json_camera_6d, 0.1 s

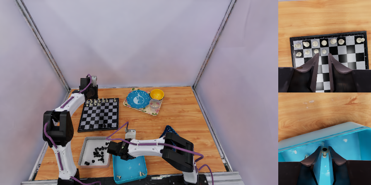R -57 376 822, 4 22 97, 100 5 -5, 15. L -325 22 989, -1 -11 99, 100 2 1, 20. Camera 886, 1 -67 -74
{"right": {"position": [-0.057, 0.376, 0.822], "rotation": [0.060, -0.974, 0.216, 0.997, 0.049, -0.053], "gripper": 0.015}, "left": {"position": [-0.325, 0.022, 0.989], "rotation": [0.022, -0.994, -0.106, 1.000, 0.021, 0.008], "gripper": 0.020}}

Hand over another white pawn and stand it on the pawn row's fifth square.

{"right": {"position": [-0.055, 0.373, 0.817], "rotation": [0.054, -0.974, 0.221, 0.997, 0.042, -0.061], "gripper": 0.009}, "left": {"position": [-0.324, 0.024, 0.985], "rotation": [0.020, -0.994, -0.107, 1.000, 0.019, 0.010], "gripper": 0.020}}
